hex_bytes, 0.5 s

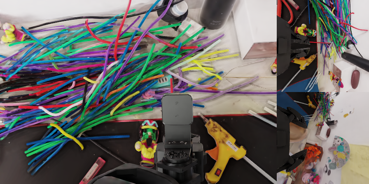R 633 518 181, -38 58 72, 88 -1 47, 92. L 94 716 153, 15 86 49, 99 -16 -4, 15. Camera 767, 0 94 33, 100 0 0

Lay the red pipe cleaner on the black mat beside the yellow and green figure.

8008008008008008000009667338E08947D187DD64
